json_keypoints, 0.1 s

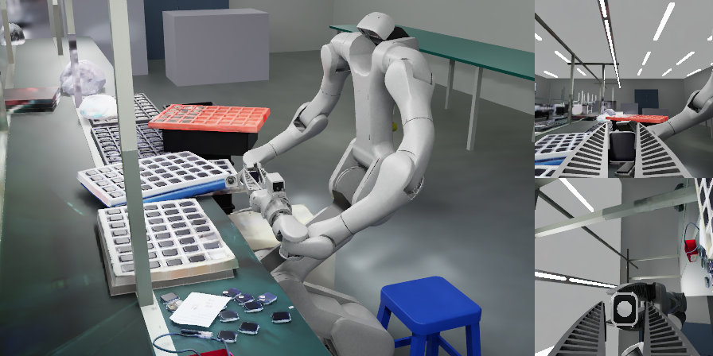R 384 -29 202, 31 88 35, 0 37 -93, 54. L 388 -4 225, 1 -97 23, -100 -1 0, 36. Camera 950 1690 861, -32 -88 -34, -94 34 0
{"right": {"points": [346.6, -134.8, 159.0, 383.9, -42.7, 235.6, 383.8, -15.3, 167.4]}, "left": {"points": [387.0, 112.7, 198.1, 359.8, -4.4, 225.2, 415.6, -4.1, 225.0]}}

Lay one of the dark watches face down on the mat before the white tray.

{"right": {"points": [348.0, -134.7, 160.1, 385.1, -42.3, 236.3, 385.1, -15.2, 168.7]}, "left": {"points": [386.8, 112.8, 198.3, 360.7, -4.3, 225.3, 414.3, -4.0, 225.1]}}
